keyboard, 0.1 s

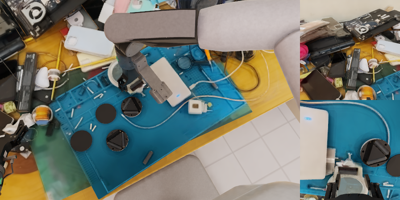R -54 758 318, -2 100 1, -76 -1 -65, 52. L -382 684 155, -18 58 79, 98 3 21, 70. Camera 810, 0 95 32, 100 0 0

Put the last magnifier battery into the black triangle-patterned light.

R> s1
